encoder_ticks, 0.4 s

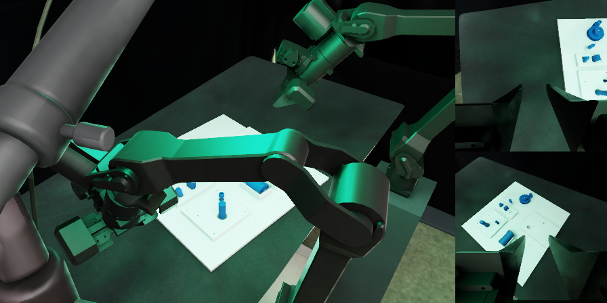R joints 17 66 59 -45 -6 -8, 291 -141 193, 56 29 -78, 46 -89 0, 39. L joints 16 83 63 -44 12 24, 339 306 133, 47 -9 -88, -20 -98 0, 40. Camera -68 533 652, 46 -62 -63, -80 -60 0
2243,2795,2719,1540,1976,1955,39,2227,2991,2766,1547,2189,2320,40

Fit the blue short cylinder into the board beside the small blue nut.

done
